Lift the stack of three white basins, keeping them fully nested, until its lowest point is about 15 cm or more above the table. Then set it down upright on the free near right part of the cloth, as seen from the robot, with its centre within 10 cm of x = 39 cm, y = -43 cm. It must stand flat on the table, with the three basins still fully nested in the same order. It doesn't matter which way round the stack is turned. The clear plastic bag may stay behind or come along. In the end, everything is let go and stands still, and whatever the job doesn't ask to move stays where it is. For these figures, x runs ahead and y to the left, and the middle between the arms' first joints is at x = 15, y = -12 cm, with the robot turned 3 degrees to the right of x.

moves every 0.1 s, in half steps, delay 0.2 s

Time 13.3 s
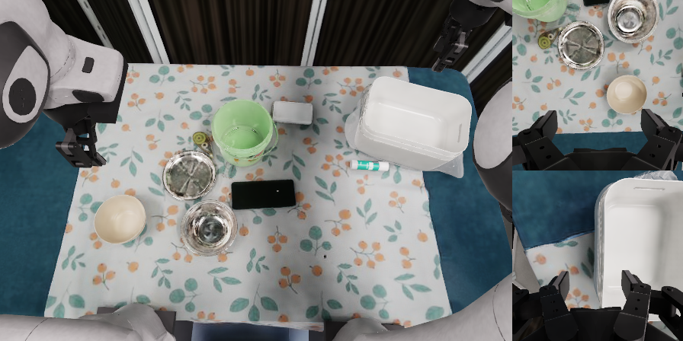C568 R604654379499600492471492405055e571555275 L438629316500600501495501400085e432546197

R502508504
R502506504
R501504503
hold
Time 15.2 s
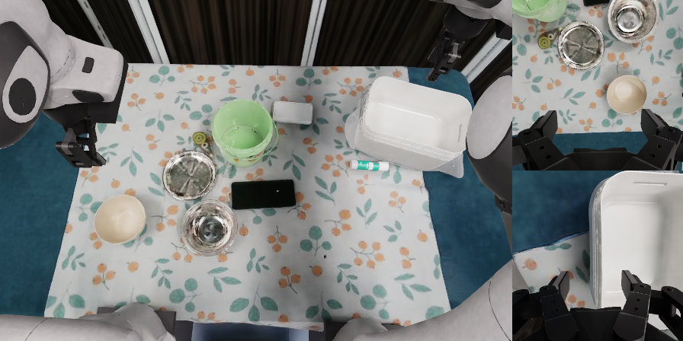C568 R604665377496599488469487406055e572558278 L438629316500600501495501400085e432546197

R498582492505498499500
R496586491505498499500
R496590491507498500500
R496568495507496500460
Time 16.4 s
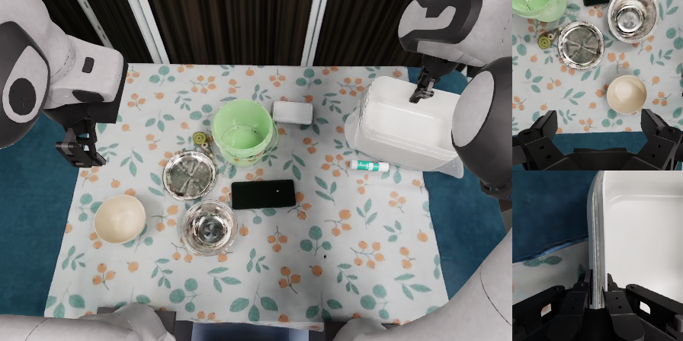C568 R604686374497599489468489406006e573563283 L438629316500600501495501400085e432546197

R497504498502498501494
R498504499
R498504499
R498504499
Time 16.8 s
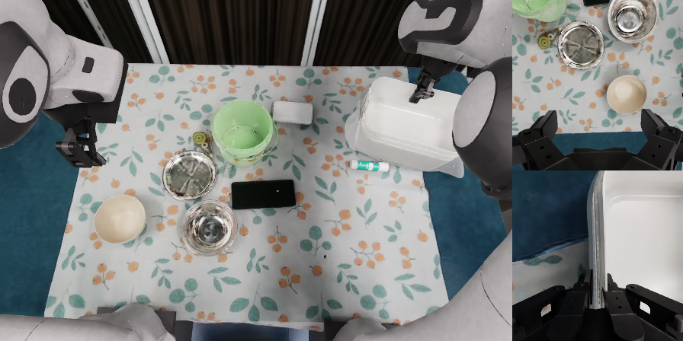C568 R604686374497599490469489405006e573563283 L438629316500600501495501400085e432546197

R497504501
R497484501
R497466501
R498432499
R498400499
R502360497
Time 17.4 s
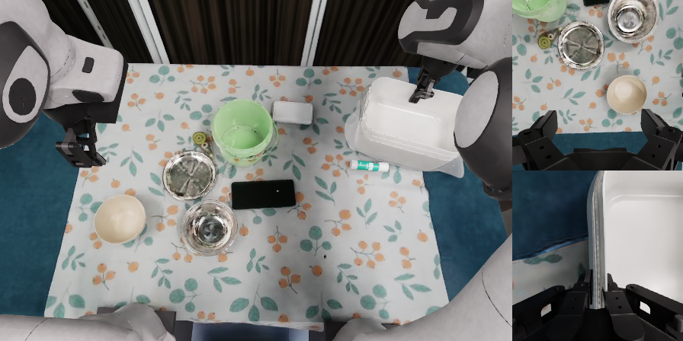C568 R604686374497599490470490405006e573562282 L438629316500600501495501400085e432546197

R505330491
R506356490
R506354482
R506356474494500499494
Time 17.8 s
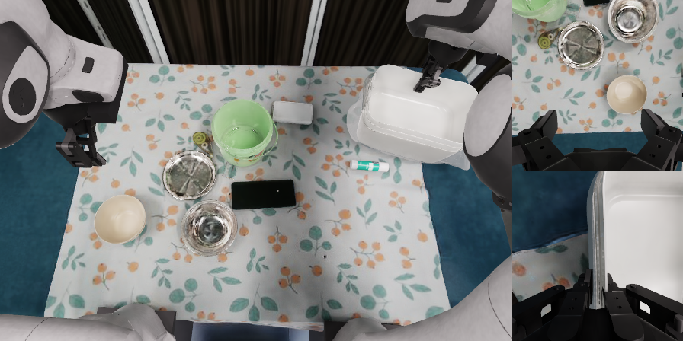C568 R603673376496600492470492405006e572558278 L438629316500600501495501400085e432546197

R496360449492500498494
R490358427493498496494
R482382405493498496494
R478410392494498494494
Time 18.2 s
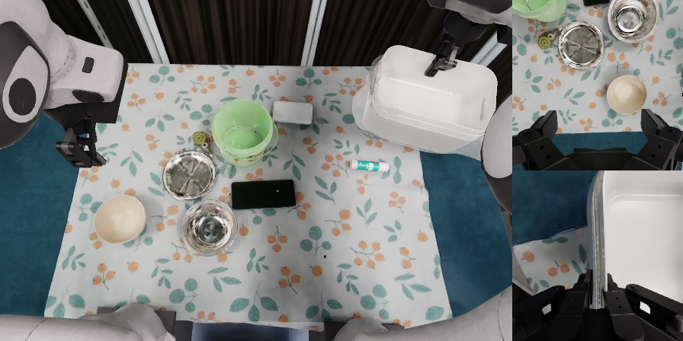C568 R601657374495600493471492405006e571552270 L438629316500600501495501400085e432546197

R478436392492498493494
R485454405492500493494
R488464418492500493494
R494470431493500491494
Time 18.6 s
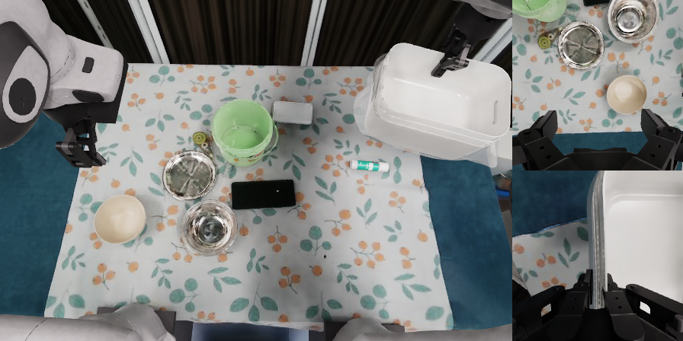C568 R597646362494600493473491404006e568545259 L438629316500600501495501400085e432546197

R498472441495502492494
R500472449496502491494
R504470458498502492494
R505470464498502492494
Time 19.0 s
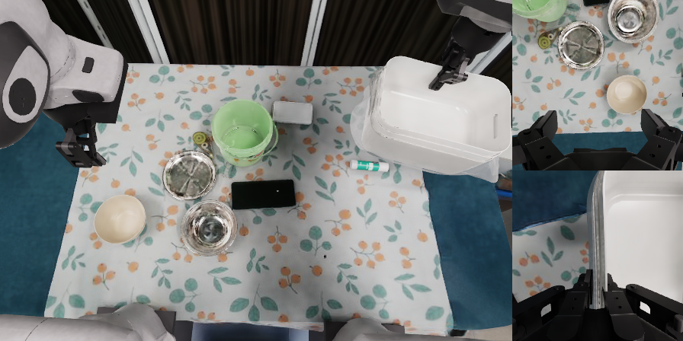C568 R594646356493599491474489404007e567543253 L438629316500600501495501400085e432546197

R506470466498502492494
R505470468499502490494
R506472471499502490494
R508472475499502490494
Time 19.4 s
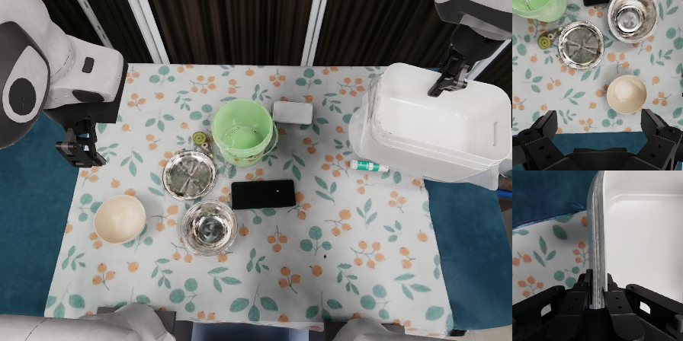C568 R593646352493599491474489404007e566541250 L438629316500600501495501400085e432546197

R510472480498504492494
R514470485498504492494
R514470488498504492494
R515472490498504492494
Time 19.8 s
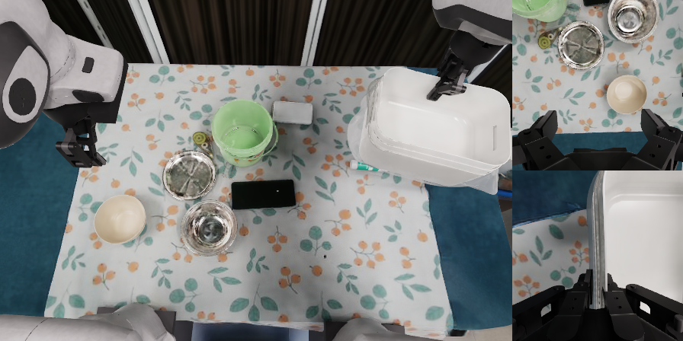C568 R592646350493599491474489404007e566541247 L438629316500600501495501400085e432546197

R515472490498504492494
R513474489498504492494
R509480489497504493494
R503488490
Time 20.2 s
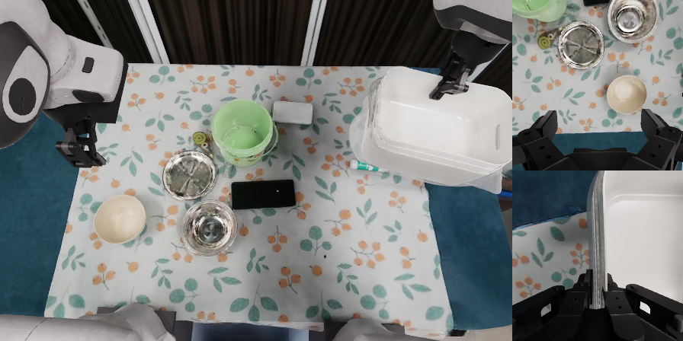C568 R593644350495600491474490404007e566540247 L438629316500600501495501400085e432546197

R500496493
hold
R500504500
R501504503
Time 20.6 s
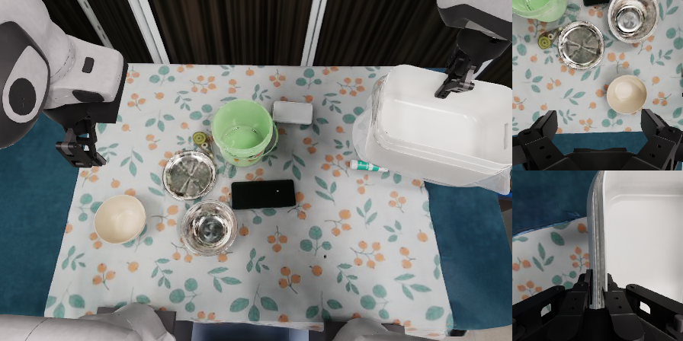C568 R594642349497600490472490404007e565540245 L438629316500600501495501400085e432546197

R501504503
R501504503
R501504503
R501504503
R501504503
R501504503
R501502503
R501500505
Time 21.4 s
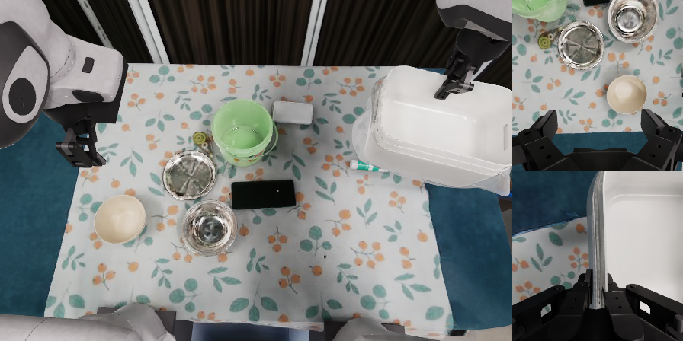C568 R594642348497599490472489405007e565540245 L438629316500600501495501400085e432546197

R501498505
R501498505
R501498505
R490498478
R480498448502498501494
R477498444
R470496422
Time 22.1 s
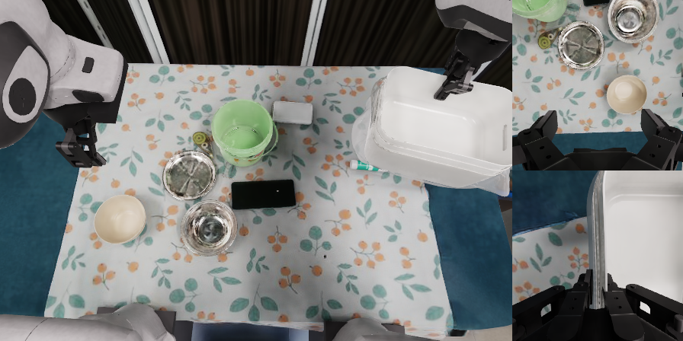C568 R594643348497599489472489405007e565540245 L438629316500600501495501400085e432546197

R463494406
R459494394504496500494
R463494406
R462502403505498499494
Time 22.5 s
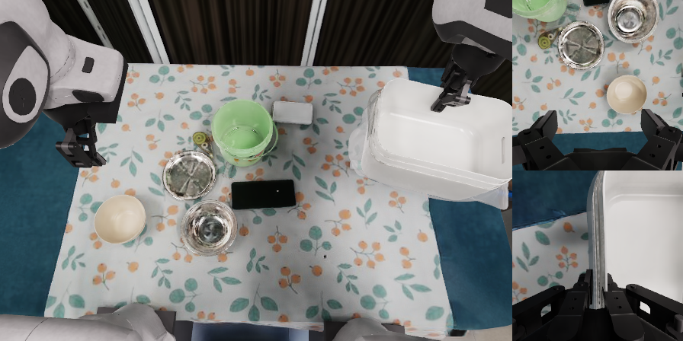C568 R590643339496599488474487404007e564539237 L438629316500600501495501400085e432546197

R461512402505498499494
R458522398507498497494
R464522416507500497494
R467538422508500498494
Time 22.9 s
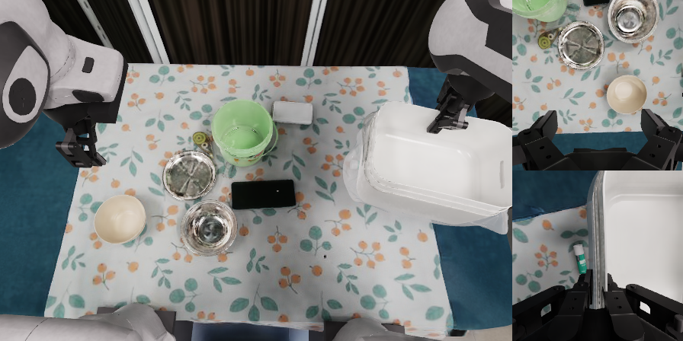C568 R586643328496599487475486404007e562538227 L438629316500600501495501400085e432546197

R469552430508500498494
R470570429507500497494
R475560441507500497494
R478570454507500497494
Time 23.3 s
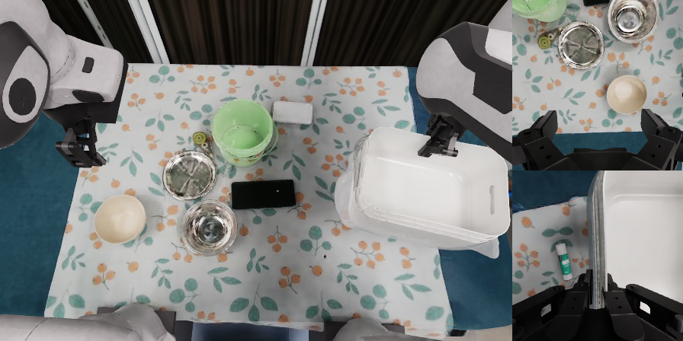C568 R582649318496599487476487404007e561538219 L438629316500600501495501400085e432546197

R484578467507500497494
R487590476507500497494
R491578480
R492586486
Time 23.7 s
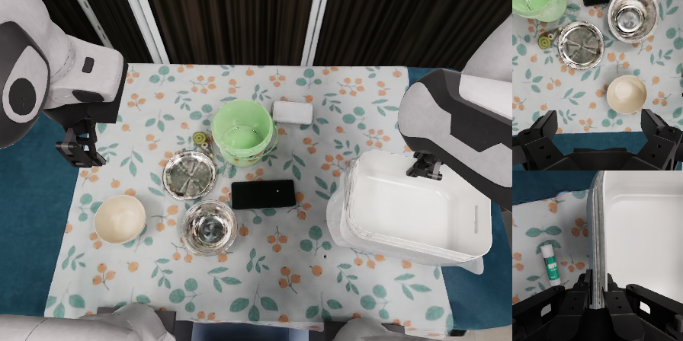C568 R580658312496599488477488404007e561538217 L438629316500600501495501400085e432546197

R495588492
R496588495
R496582495
R496562495
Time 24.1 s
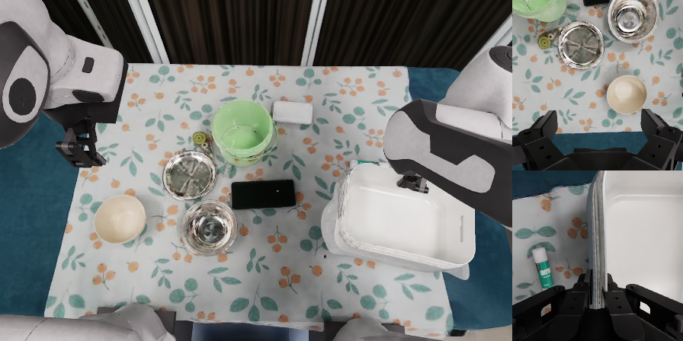C568 R579669311497599489477489403007e561538223 L438629316500600501495501400085e432546197

R497552498
R497544498
R497540498
R496536495
